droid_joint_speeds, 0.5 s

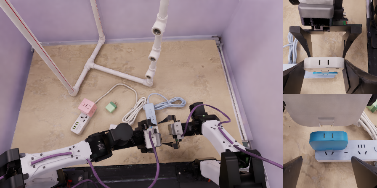R joints 2 75 29 -43 -70 -103, 170 -149 72, -3 94 -34, 97 11 22, 85. L joints -69 84 48 16 9 17, 146 -117 168, 19 -92 -35, -97 -12 -21, 65. Camera -9 -49 909, 41 -2 -91, -5 -100 0

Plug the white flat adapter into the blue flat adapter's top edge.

[0.00, 0.02, 0.01, -0.01, 0.00, -0.02, 0.03, 0.00, 0.00, 0.00, 0.01, 0.00, 0.00, 0.43]
